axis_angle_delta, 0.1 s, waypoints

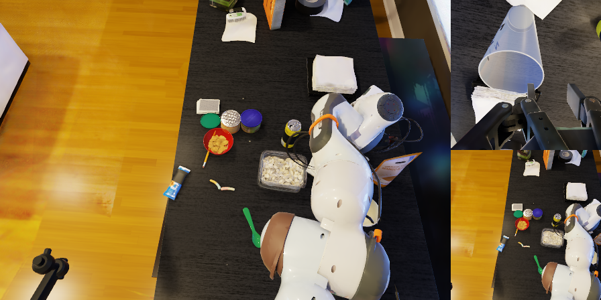R 851 -89 223, 45 12 -88, -38 92 -7, 40. Camera 170 128 1137, 43 13 -89, 29 -96 0

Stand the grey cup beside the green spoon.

position: 2.0 0.1 -3.4; rotation: 0.08 0.97 -0.22 0.3; gripper: 4.0
